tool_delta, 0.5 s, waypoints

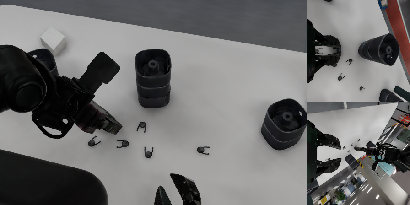R 29 850 386, -30 29 91, 61 -68 41, 34. L -95 937 582, 36 87 34, 69 0 -72, 15. Camera 951, 0 83 56, 100 0 0

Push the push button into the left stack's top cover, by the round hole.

R502498512500500500501 L504523470496501485485
